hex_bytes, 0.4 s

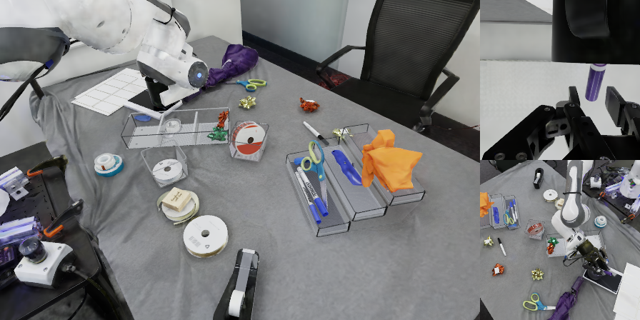R -335 444 1005, -59 24 77, -79 0 -61, 33. Camera 602, -4 67 74, 100 6 0

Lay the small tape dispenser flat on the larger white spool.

7698055DD8398478704B7
